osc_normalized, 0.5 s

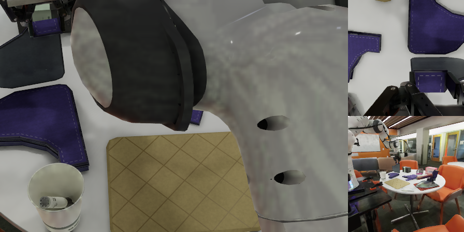R 695 327 194, 3 1 -100, -27 96 0, 49. Camera -14 191 871, 60 -9 -79, -5 -100 8

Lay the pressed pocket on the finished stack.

[-0.319, -0.079, -0.235, -0.001, 0.016, -0.027, 0.79]
